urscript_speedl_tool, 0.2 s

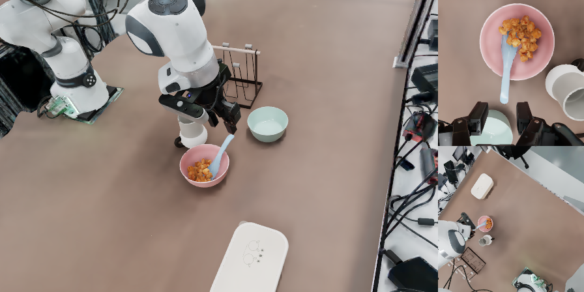R -63 605 599, 16 98 12, -81 6 58, 38. Camera 741, -9 75 66, 99 12 0

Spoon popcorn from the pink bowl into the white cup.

speedl(in_tool([-0.008, -0.018, 0.010, -0.06, -0.04, 0.17]), a=5)
rq_move(104)
